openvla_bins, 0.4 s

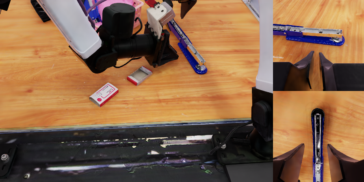R 125 -252 738, -11 35 93, 96 -20 19, 47. L 107 -107 637, 91 -15 38, 38 67 -64, 8. Camera 437, 0 -68 -74

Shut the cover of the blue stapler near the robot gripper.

125 125 140 133 129 129 136 129 129 130 128 128 128 22
